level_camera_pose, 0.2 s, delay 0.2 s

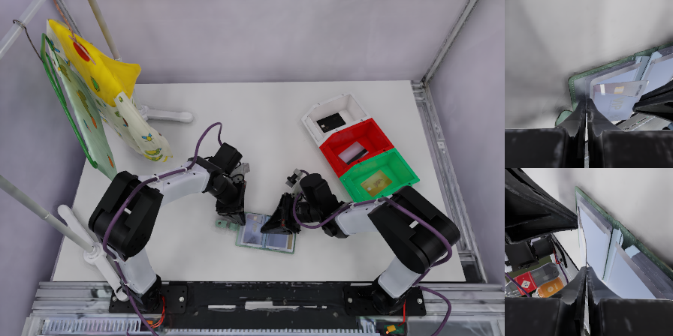R 7 938 320, -85 52 12, 51 86 -8, 1. L -58 953 350, 43 90 -7, 89 -44 -14, 0. Camera 972, -3 88 48, 100 3 0
R502735330415552512551586492001 L485738338543590493589456486000

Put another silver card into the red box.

R503734330415552512551585492000 L486739337544590492588456485000
